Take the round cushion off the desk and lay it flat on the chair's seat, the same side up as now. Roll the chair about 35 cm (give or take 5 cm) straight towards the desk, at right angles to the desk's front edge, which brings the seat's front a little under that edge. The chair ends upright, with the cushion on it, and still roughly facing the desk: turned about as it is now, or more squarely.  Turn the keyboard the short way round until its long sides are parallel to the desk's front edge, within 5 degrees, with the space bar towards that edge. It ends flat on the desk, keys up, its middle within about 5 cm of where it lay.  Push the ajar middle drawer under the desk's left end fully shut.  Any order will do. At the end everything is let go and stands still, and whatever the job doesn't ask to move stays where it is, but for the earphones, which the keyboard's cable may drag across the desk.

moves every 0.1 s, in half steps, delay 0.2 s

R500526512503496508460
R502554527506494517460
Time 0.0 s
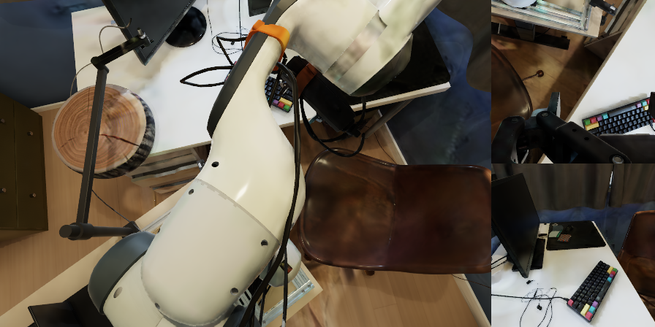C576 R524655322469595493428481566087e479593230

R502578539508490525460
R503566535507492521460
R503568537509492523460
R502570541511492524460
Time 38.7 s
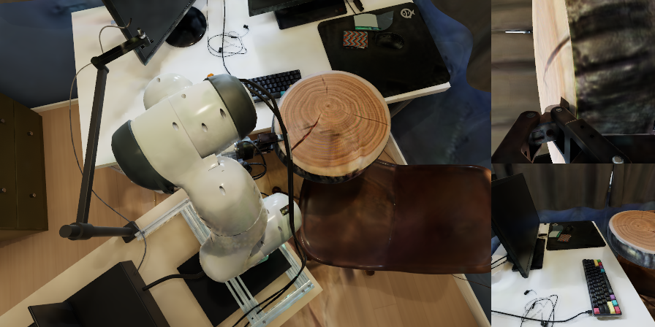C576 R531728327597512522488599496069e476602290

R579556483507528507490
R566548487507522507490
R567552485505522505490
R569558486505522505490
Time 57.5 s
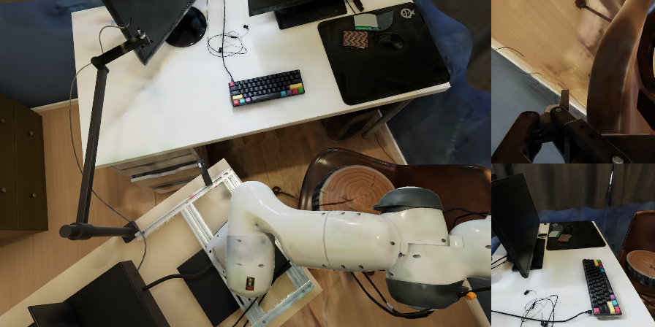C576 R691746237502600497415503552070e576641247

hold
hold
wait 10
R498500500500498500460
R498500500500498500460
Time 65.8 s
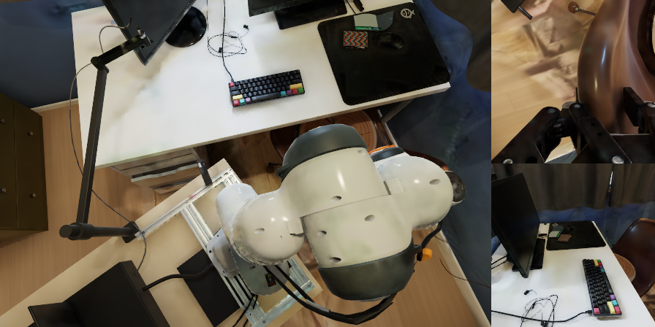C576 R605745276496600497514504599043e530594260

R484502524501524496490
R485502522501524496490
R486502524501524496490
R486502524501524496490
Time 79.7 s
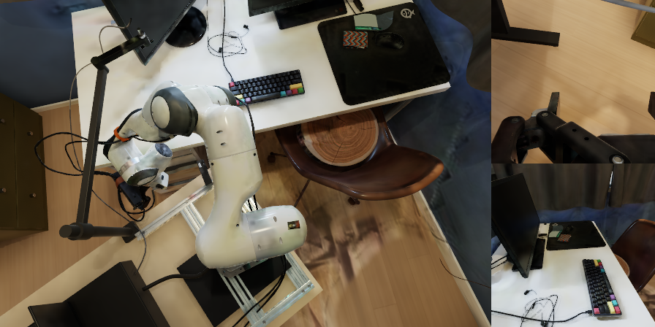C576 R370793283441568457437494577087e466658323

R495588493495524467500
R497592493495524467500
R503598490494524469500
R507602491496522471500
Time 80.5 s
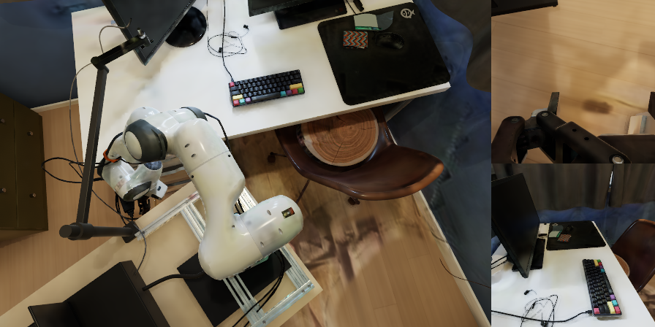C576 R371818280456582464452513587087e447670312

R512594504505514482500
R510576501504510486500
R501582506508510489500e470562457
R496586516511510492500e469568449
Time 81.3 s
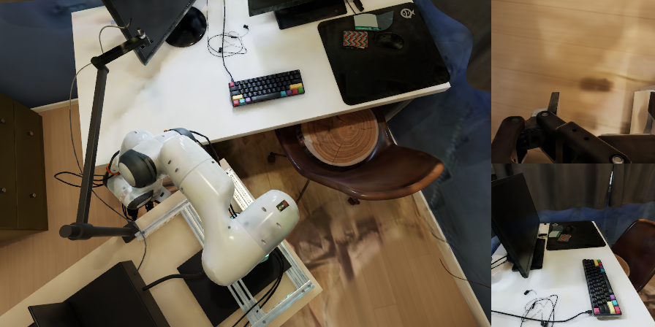C576 R372840283464589473461512591087e438684301

R507524550522492491500
R510518546517494492500
R512518540515494492500
R515516537515494492500
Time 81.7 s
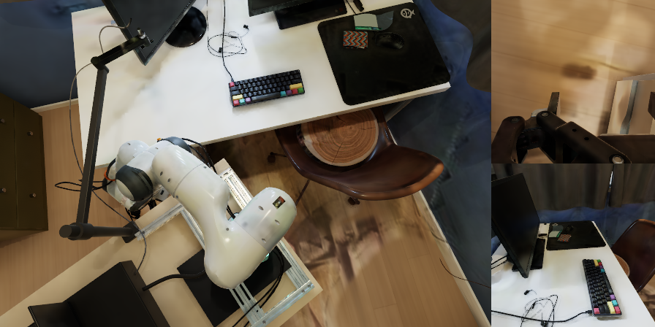C576 R373845290468593482456502590087e434688294

R515516535515494492500
R517516537515496492500e484506469
R516516545515496492500e484508469
R515514549517496492500
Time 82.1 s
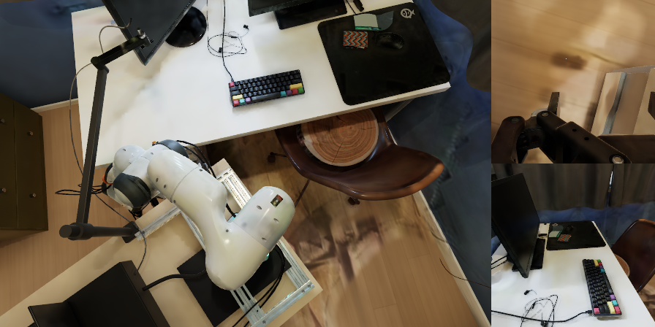C576 R374847294471595487451497587087e432689291

R515514549515498492500
R515514547515498494500
R515514547515498494500
R515514537511500495500e498514486
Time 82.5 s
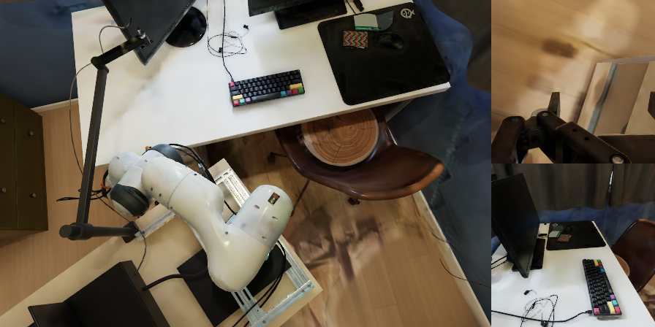C576 R375848299474596493446491584087e430689287

R515514537511500495500
R515514535511500495500
R515514533511500495500
R514512526507502495500
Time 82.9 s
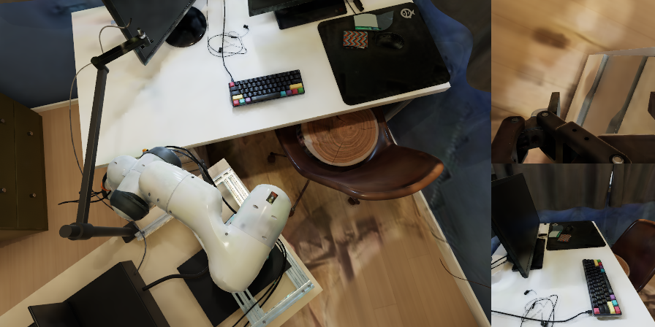C576 R375849303476597498443487582087e429690285

R516512527509502495500
R516514529509502495500
R515514533508502497500
R514512530507504497500
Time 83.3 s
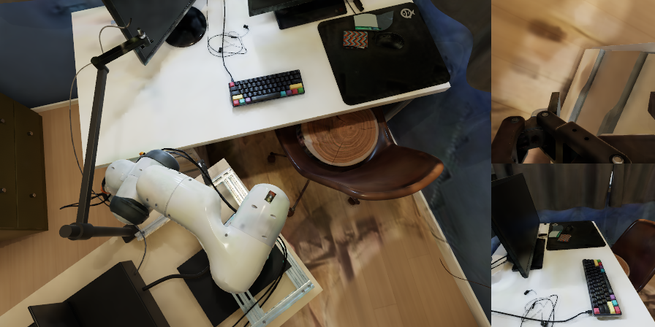C576 R376849305477597501441485579087e428691282

R512510528504506499500
R512510528504506499500
R512510526504506499500
R512510526504506499500
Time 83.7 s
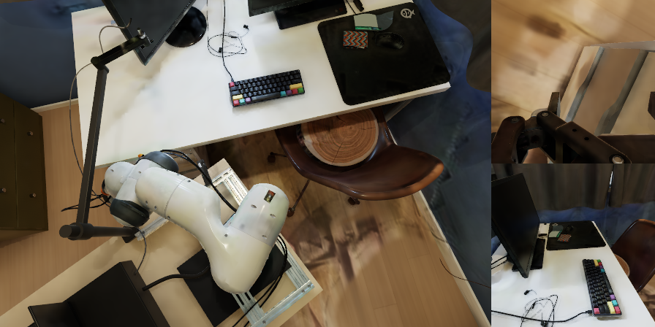C576 R376850305478597502440484578087e427691281

R512510526504506499500
R512510526502506498500
R512510526502506498500
R506504501492514501500
R499498476481520505500
R497492453473524508500e516484545
R494486430464526511500
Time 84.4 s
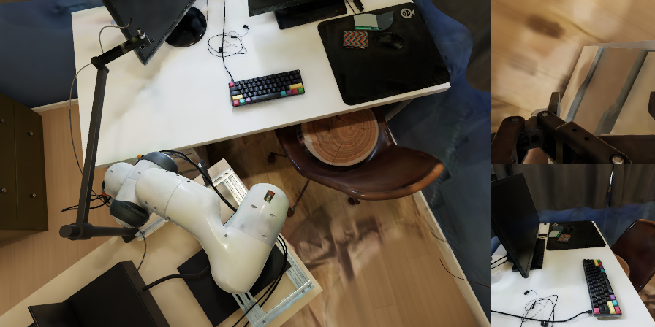C576 R376850305478597502441484579087e427691281

R496486445470520510500
R498482445470516510500
R500480443471514508500
R503480440471514508500e508470531
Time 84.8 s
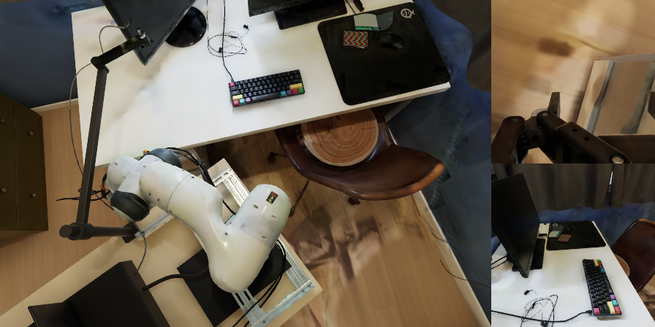C576 R374849298473596494451491587087e429691285

R507482452477510505500
R508480457479508503500
R508482461481506503500
R510482461481508503500
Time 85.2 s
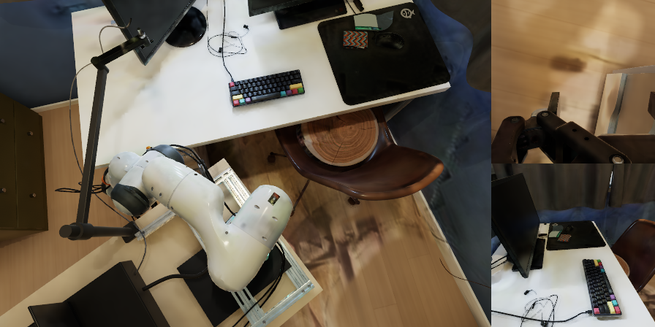C576 R372848293469594487457498590087e430690287

R511482463481508503500
R511482465481508503500e502474516
R511482467481506503500e500472514
R511482469484506502500
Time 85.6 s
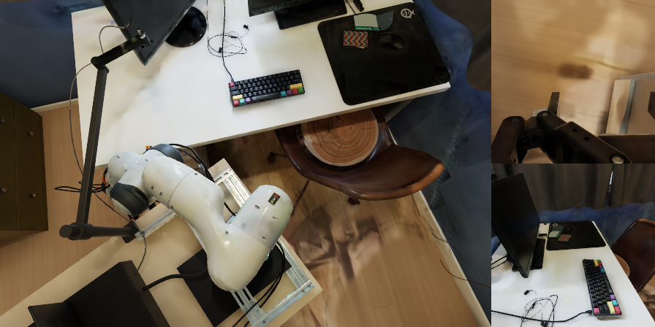C576 R371847289467593483459502591087e430689288

R514484476488504500500
R515486480490504501500
R517488482490504499500
R516488484492502499500
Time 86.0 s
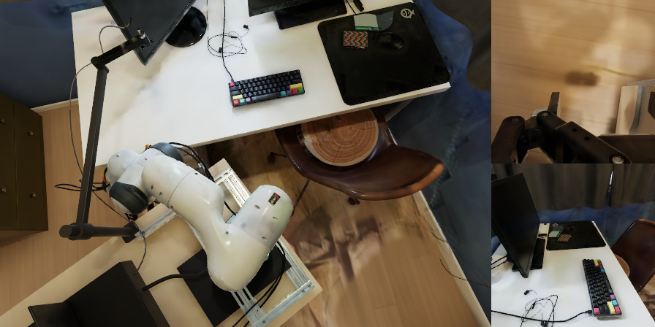C576 R370847286465591480461506592087e430688288

R516488486492502499500
R516488488492502499500
R514490490494502499500
R511492495
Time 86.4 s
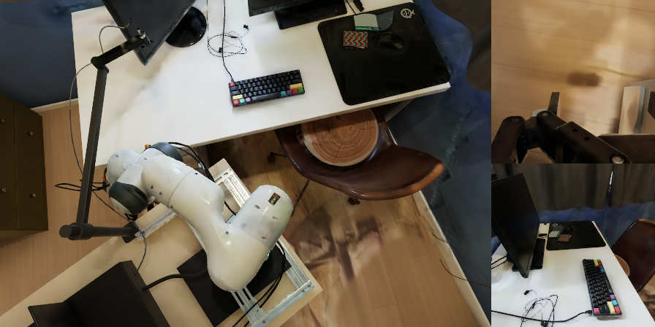C576 R370846285465591479461507592087e430687288

R506494499
hold
hold
hold
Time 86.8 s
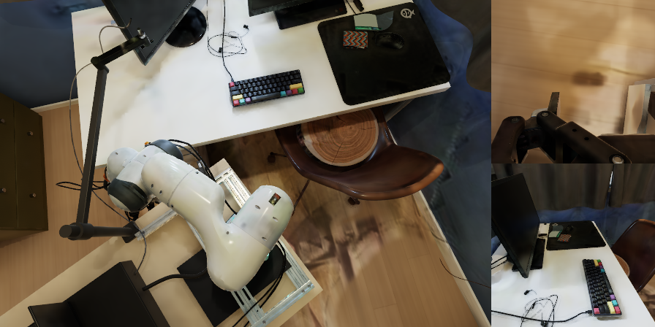C576 R372845284465591477462509592087e430685289

R498502498
R498504498
R498504498
R498502500
R498502500
R498504500
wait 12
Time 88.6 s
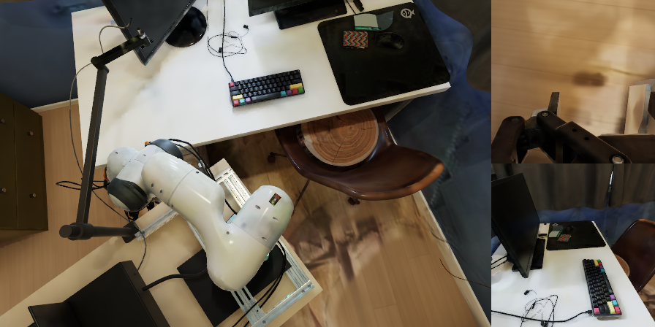C576 R372845284465591477462509592087e430685290

hold
hold
hold
hold
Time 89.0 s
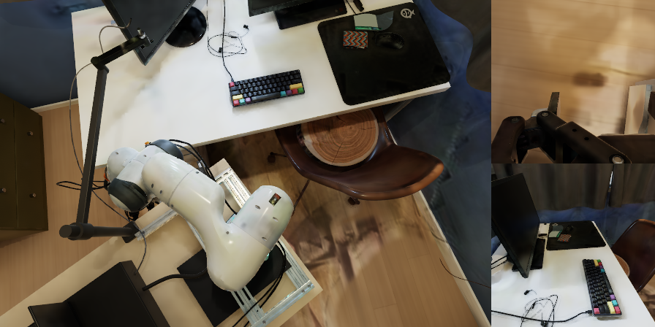C576 R372845284465591477463509592087e430686290

hold
hold
hold
hold
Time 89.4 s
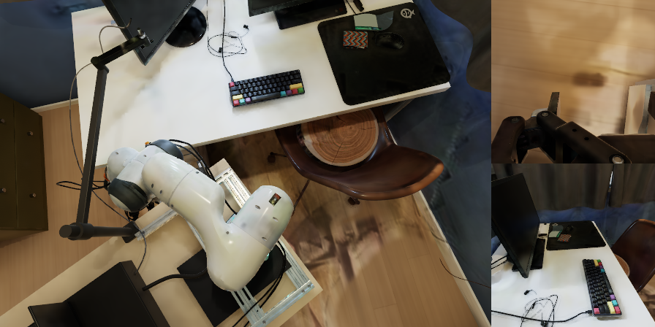C576 R372845284465591477463509592087e430686290

done
